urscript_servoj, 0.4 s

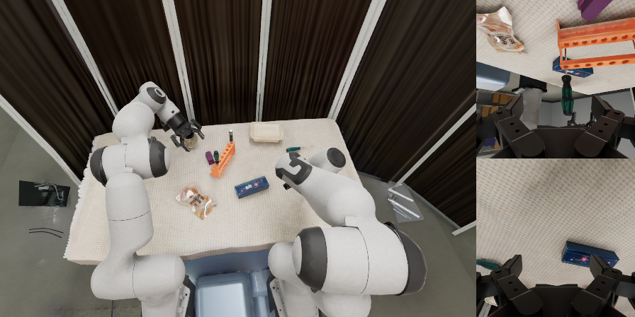R joints -9 -27 0 -169 35 155 63, 370 -291 180, 30 20 -93, -55 83 0, 85. L joints 1 44 2 -74 -37 75 -83, 578 121 202, -57 -60 -56, 73 -69 0, 85. Camera -172 -26 1158, 57 -3 -82, -7 -100 -1
servoj([-0.1628, -0.4641, 0.0079, -2.9580, 0.6058, 2.7033, 1.0940]) # right
rq_move(0) # right
servoj([0.0248, 0.7686, 0.0372, -1.2990, -0.6517, 1.3052, -1.4563]) # left
rq_move(1) # left

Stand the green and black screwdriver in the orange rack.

servoj([0.0045, 0.6685, 0.0629, -1.4305, -0.5867, 1.3814, -1.4053]) # left
rq_move(0) # left
